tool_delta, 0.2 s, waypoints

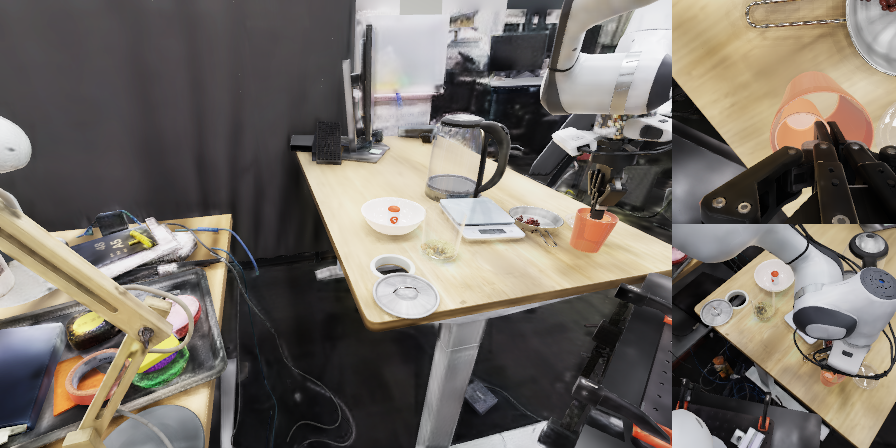R 569 327 636, 7 100 -5, 31 3 95, 5. Camera 411, 0 48 88, 100 1 0

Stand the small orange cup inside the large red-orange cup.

R503504512497509498495
